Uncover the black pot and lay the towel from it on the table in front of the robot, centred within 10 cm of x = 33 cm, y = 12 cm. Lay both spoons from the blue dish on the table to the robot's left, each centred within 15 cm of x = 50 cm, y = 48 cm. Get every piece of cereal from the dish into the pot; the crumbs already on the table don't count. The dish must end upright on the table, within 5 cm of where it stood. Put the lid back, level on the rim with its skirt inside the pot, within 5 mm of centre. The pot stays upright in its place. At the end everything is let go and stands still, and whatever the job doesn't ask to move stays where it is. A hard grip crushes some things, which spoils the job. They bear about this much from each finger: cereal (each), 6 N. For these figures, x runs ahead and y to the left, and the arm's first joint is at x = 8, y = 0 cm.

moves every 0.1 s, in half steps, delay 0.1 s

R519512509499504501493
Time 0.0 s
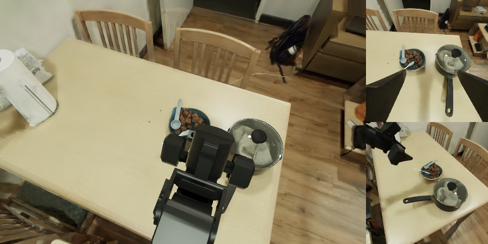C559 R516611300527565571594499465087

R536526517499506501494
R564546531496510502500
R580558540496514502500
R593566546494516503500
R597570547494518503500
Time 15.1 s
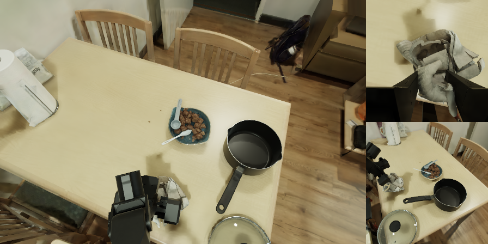C559 R476668277509592537598498480038

R500504497500500500540
R502496504501500501540
R500496503503500500524
hold
R500496503
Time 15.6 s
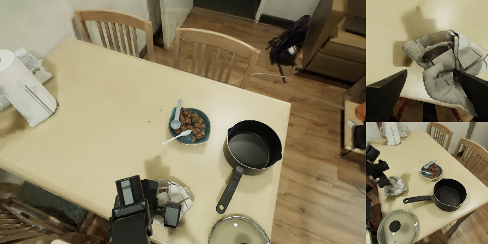C559 R476670276509592537598498480084

hold
hold
hold
hold
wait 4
R500474497
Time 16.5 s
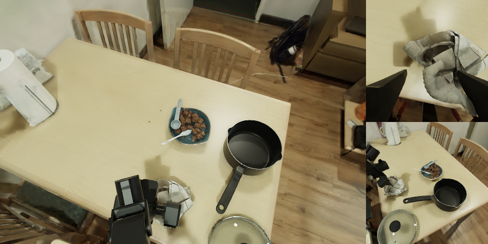C559 R476670276510592538598498480084

R498448493
R498424493
R498414493499502501500
R502436515499510501500
R505464537500516500500
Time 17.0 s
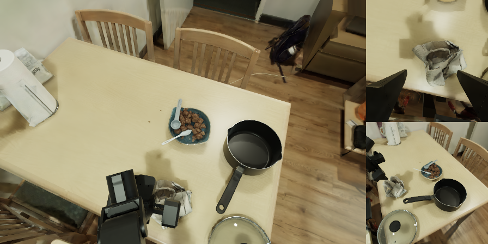C559 R475655276510592538598498479084

R509498573500528500500
R512518600497536500500
R515530621496542502500
R518532629499546501500
R518534632499548501460
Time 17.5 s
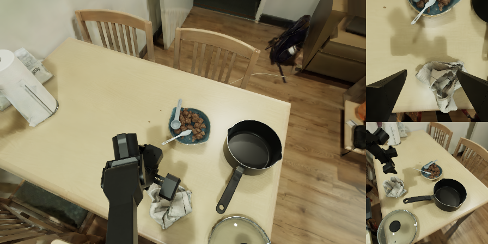C559 R478657298520593532588498452084

R518534632499548501460
R516530625499544501469
R514530618499542501491
R509524589497532500509
R507516563499524499500
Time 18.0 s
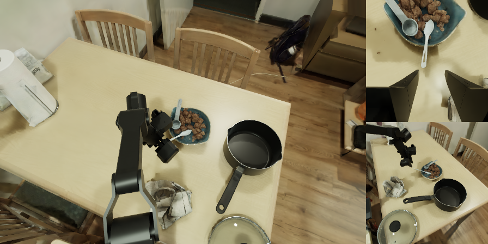C559 R482666331531593520561497421039

R504508528500512500500
R502504510
hold
hold
hold
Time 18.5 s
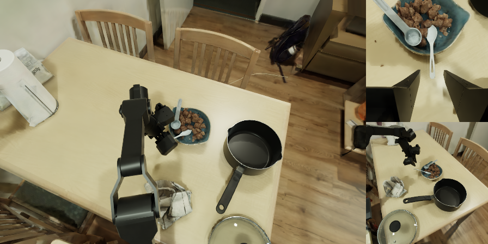C559 R482667335532593518557497418039

hold
R504520501
R509540502
R511550502
R514548505
R513542506
R512536508
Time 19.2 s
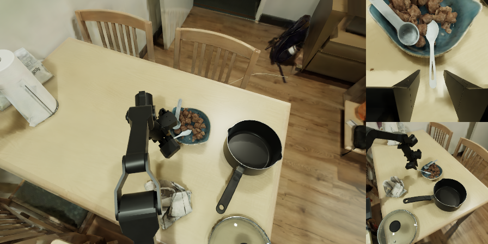C559 R485677336532593518557497418039

R504522504
R501508501
R500500500499500499467
R500500500499500499467
R499500499500500500481
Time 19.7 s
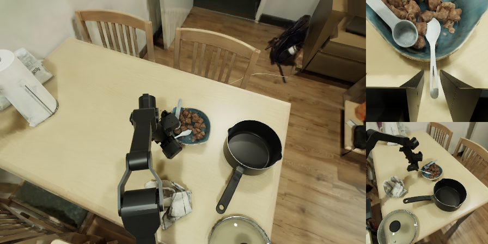C559 R486680336532593518557497418017

hold
hold
hold
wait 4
R488488492
R479474484
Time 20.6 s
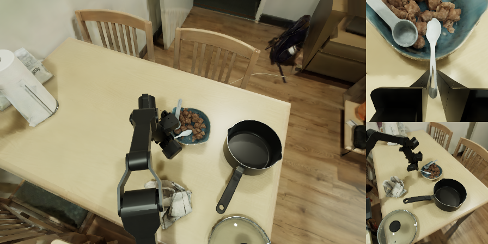C559 R485680336532593518557496418008

R481450488
R491434495
R482428502503490500500
R469430507503480500500
R443460513506464500500
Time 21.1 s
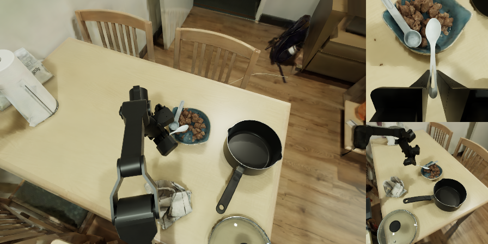C559 R481666335531593520560497420008

R423484517507452498500
R402512519511440497500
R391522523511434497500
R387526524511430497500
R385526523511430497500
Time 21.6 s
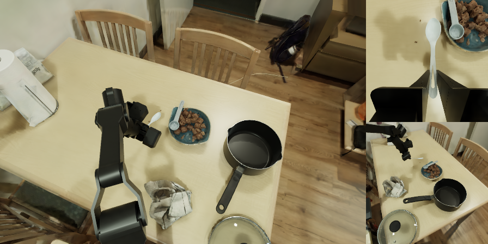C559 R459666340518590539590501456008

R386528521511430497500
R386528521513430498500
R388528520511432497500
R389526521511432497500
R406534517510442498500
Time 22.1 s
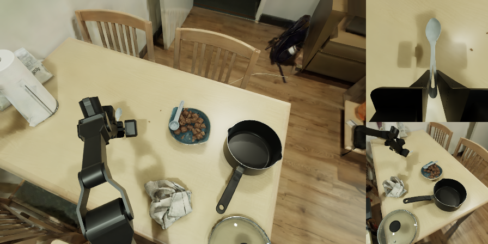C559 R429674345489586550598500521008

R421546515508452500500
R454558509504472498500
R475562504503484500500
R490550502500494500500
R499536501
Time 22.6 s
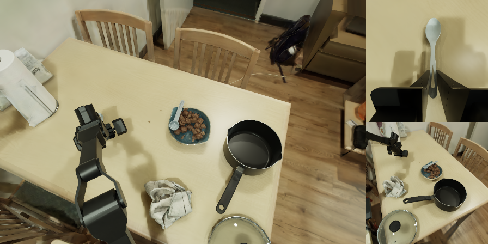C559 R419686347477584549590499544008

R500516500
R500506500
R500504500500500500522
R501502499500500500522
R501502499500500500514
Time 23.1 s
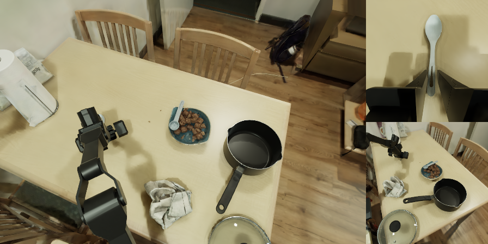C559 R418689347477584549590499544025

hold
hold
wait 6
R504474498
R507450495
R534434507503508500510
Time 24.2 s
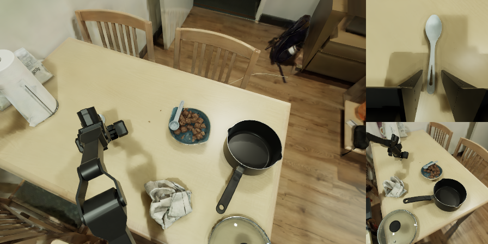C559 R419687347477584549590499544030

R557436514504514501510
R595456529507522501505
R618472539510528501500
R634484546511530502500
R634484546511530502500
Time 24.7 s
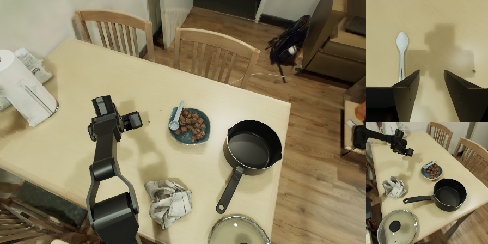C559 R439675353485581557596498529040

R633482547511532502500
R634482546511532502500
R635482547511532502500
R633482547511530502500
R627484545510530501500
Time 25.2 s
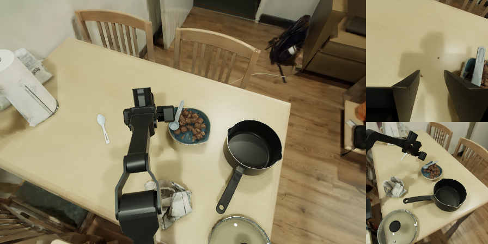C559 R472671365500575567600498503040

R621484542510528501500
R591488534507520501500
R566492522504516501500
R530496511503508500500
R507500504
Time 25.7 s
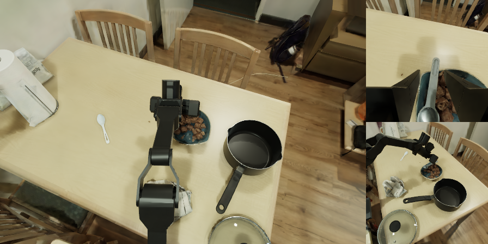C559 R496668373513570570599499484040

hold
hold
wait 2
R506522514500512500500
R511540526500524500500
R513548533500522500500
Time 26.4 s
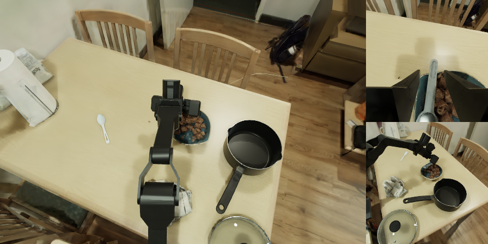C559 R497671375517570570598498479040

R514544535500516500500
R513534533500508500500
R513528531
R507516517
R503506506
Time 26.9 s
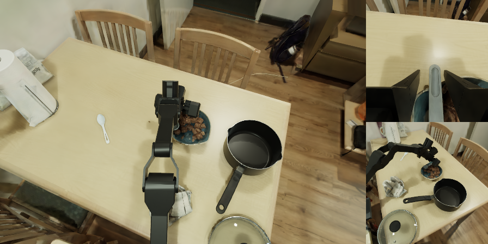C559 R500680383524570567595498469040

R500500500501500501467
R500500500501500501467
R500500500500500500482
R500498500500500500493
R499498501500500500494
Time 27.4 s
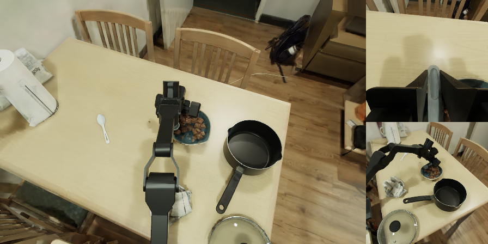C559 R500681383523570568595498469015

R500502500500500500494
hold
hold
hold
hold
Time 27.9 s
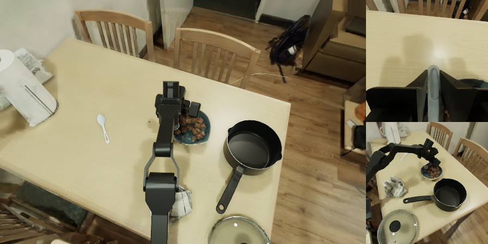C559 R500681383523570568595498469015

R500474497
R498452493
R484448491500496500490
R470456489500492500490
R433488485500482500490
R408504482500474500490
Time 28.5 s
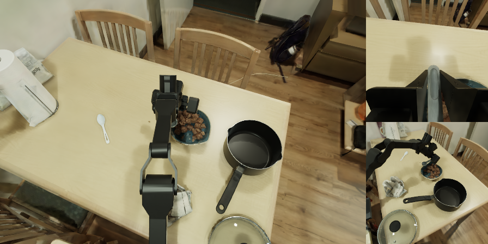C559 R496671381521570568596498472015

R381514479500468500490
R370516477499464499490
R367516477500464500490
R364516477500464500490
R366516476500464500490
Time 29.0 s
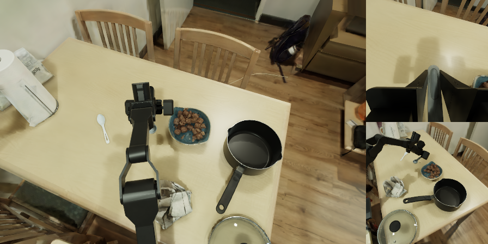C559 R465674376500570571600499501015

R366514476500464500490
R384514479500468500490
R403516482500474500490
R440534489500484500490
R469548496500490500490
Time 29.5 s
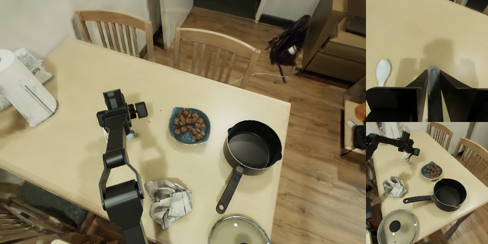C559 R437678371481570569596499527015

R489546498
R500536500
R501518501
R501508501
R500502497500500500516
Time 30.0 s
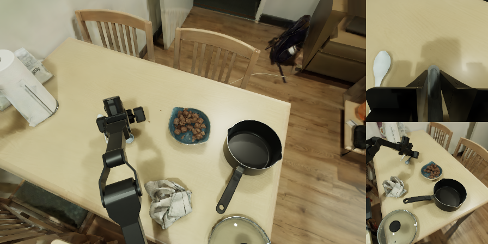C559 R434686370479570568595500530015

R500500500500500500516
R501502501500500500514
R501500501
hold
hold
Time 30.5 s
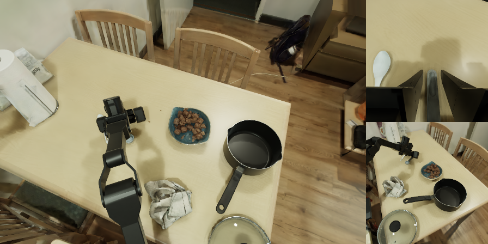C559 R434686370479570568595500530029

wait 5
R507478493500500497500
R513456485498500496500
R537456471496494483491
R560470460493490472491
R592490446488486457500
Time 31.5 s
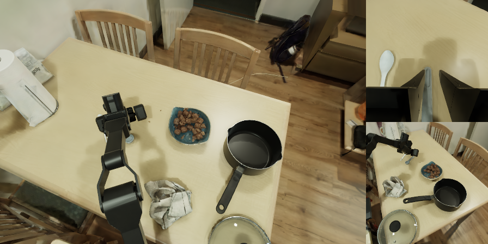C559 R439679366482572566594494533020

R611500436486484447500
R621504432486482441500
R624506431486480441500
R624502431486480441500
R623502430486480441500
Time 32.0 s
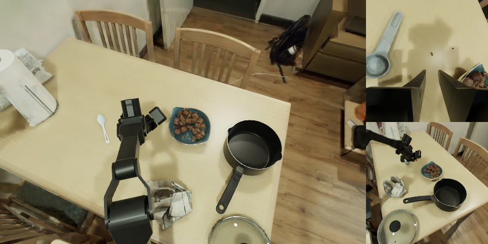C559 R471678349510583555573456553020

R616502435486482444500
R610502441487484448500
R581500455490488461500
R559500467493490472500
R528500484496496486500
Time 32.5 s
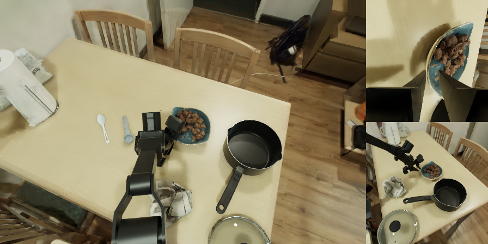C559 R494677336533580550546440566020

R508500497
hold
hold
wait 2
R503512503500496500500
R502524504500494500500
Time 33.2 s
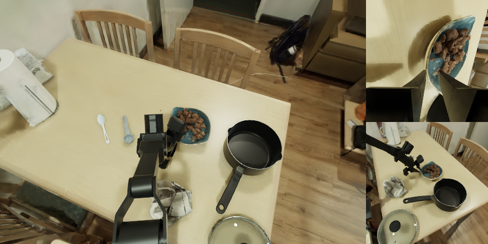C559 R496677335535579550542439567020

R505530507500494500500
R508528510
R509524514
R508522515
R509522517
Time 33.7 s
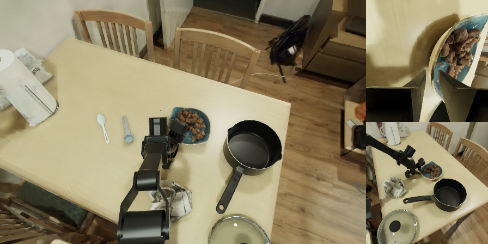C559 R497684337534579551540439568020

R509520517
R505512510
R500502503
R500500500500498500479
R500500500500498500479
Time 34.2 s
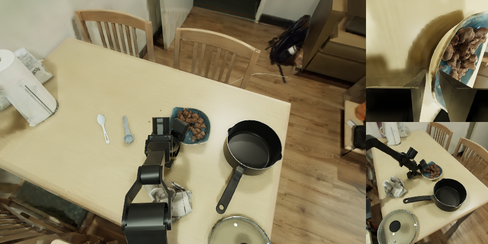C559 R499687339534579551540439568014

R500500500500500500493
R499498501500500500495
R501498501500500500495
R501498501500500500495
hold
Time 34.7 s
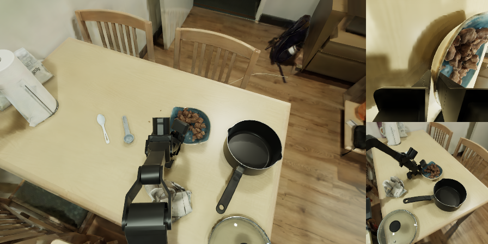C559 R499687339533580550540440569005

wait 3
R500476500
R500452500
R506422497500502503495
R512402495503502506495
R528400487502506510495
R540406480502510513495
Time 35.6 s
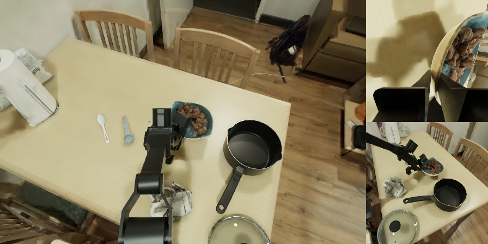C559 R501670338531581550543441568005

R555418469501514520495
R566428463501516523495
R576444458500518527495
R580454453501518528495
R580462453503518530495
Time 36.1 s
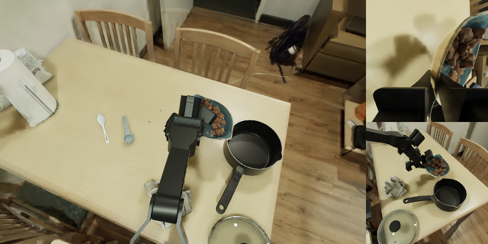C559 R515655330522586546562451561005

R581466455501520528495
R565472464503516524495
R548478473502512518495
R519490488502504510495
R506494497
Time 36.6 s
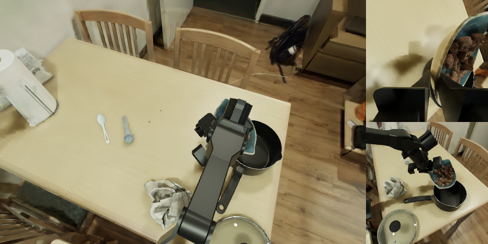C559 R532648321511589545579465550005

hold
hold
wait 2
R503500511500512506495
R505502524501524514495
R509502538502538521495
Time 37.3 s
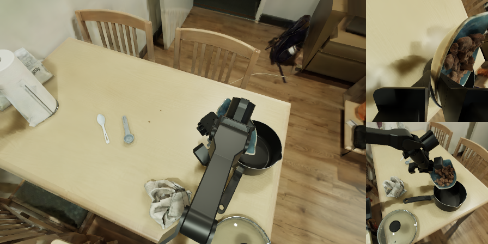C559 R532648322511589545582467546005

R512502543504544525495
R518502543504546525495
R520500540505546524495
R523496537507544522495
R524494533510542522495
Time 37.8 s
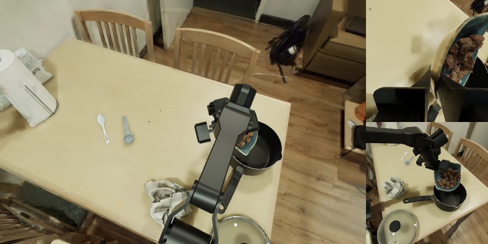C559 R535649333510589544598484510005

R527492527510540522495
R525492526511538521495
R525492523511538521495
R525492520514538521495
R526492516515536519495
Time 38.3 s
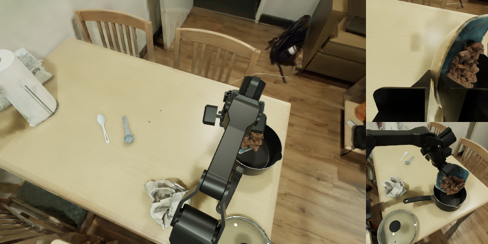C559 R542647340512587548596503471005

R526492513517536520495
R529488510518534519495
R527484506518534519495
R527484500519534517495
R525482499522532517495
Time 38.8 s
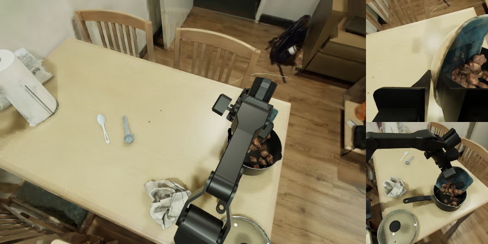C559 R548645342515582555582521447005

R525480496525530514495
R524480492526530516496
R521478486529526513496
R516478482530524511496
R514478478533522508496
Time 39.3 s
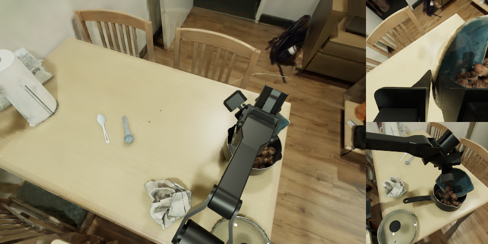C559 R554640340523570568562543435004

R513476474536520508496
R510480468537518507496
R510482466538518505496
R506486460541518505496
R503490455544516502496
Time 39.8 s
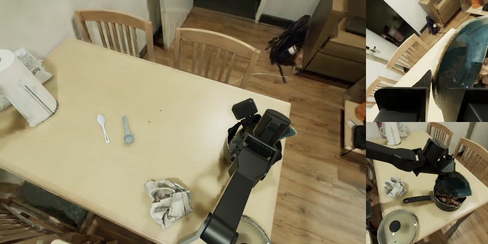C559 R557635333533547581548566442004

R501494457537512501496
R500496465530510500496
R498496482517504499496
R497498494506502500496
hold
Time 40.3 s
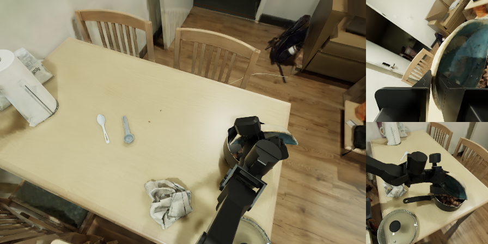C559 R557633326541526587542579456004

hold
hold
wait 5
R499502513487494499496
R496506526474488498496
R494506543456482495496
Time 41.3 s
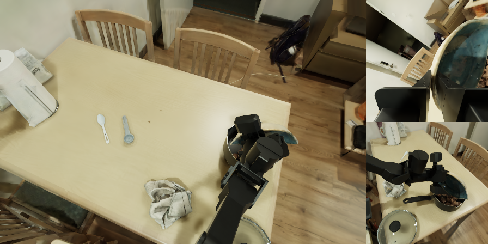C559 R557633327540530587544577453004

R489508557442476493496
R483510557437470489496
R478516551437464486496
R469526534442458480496
R460534520448452474496
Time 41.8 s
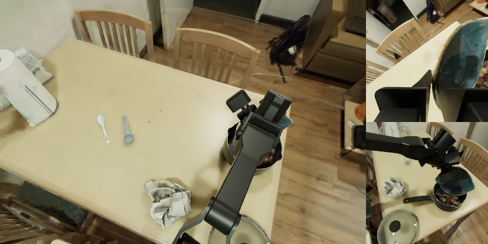C559 R553636339522567571564545438004

R458538508455448470496
R458536502457446470496
R458526487467442468496
R458520472471440466496
R458514462478438464496
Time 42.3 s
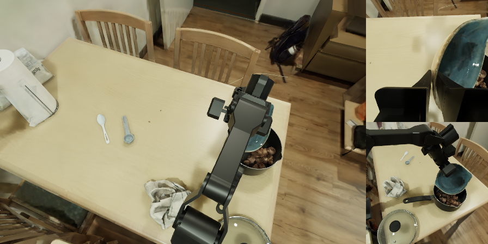C559 R543644339512585551595506468004

R458510460481438464496
R457512458481438464496
R456512463483438463496
R445518483487450464496
R439524502491460465496
